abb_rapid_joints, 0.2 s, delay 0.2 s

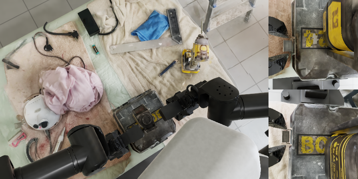R joints 0 -52 52 -133 28 58 56, 207 -156 48, 1 24 -97, 100 -2 1, 40. L joints 110 139 65 -126 61 57 12, 209 83 47, 1 -24 -97, -100 2 -1, 40. Camera 196 35 1076, 16 -10 -98, -52 -86 0
T_ROB_R: MoveAbsJ [0.3,-51.8,51.5,-133.2,28.3,58.0,55.9], vmax, fine, tool0;
T_ROB_R: g_MoveTo 40.2;
T_ROB_L: MoveAbsJ [110.1,139.0,64.9,-125.7,60.5,57.0,12.0], vmax, fine, tool0;
T_ROB_L: g_MoveTo 40.3;

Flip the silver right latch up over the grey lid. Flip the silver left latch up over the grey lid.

T_ROB_R: MoveAbsJ [0.7,-51.9,51.6,-133.6,28.6,58.3,55.3], vmax, fine, tool0;
T_ROB_R: g_MoveTo 49.2;
T_ROB_L: MoveAbsJ [110.1,138.7,64.7,-125.6,60.2,56.9,11.9], vmax, fine, tool0;
T_ROB_L: g_MoveTo 49.2;
